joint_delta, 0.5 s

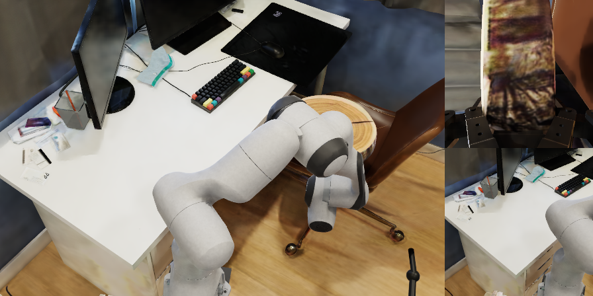R joints -49 58 5 -111 134 108 -130, 575 -339 -11, 99 -3 -13, -13 0 -99, 55. Camera -575 -172 1304, 64 11 -76, 18 -98 0

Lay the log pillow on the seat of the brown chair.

R535618516645561540489460
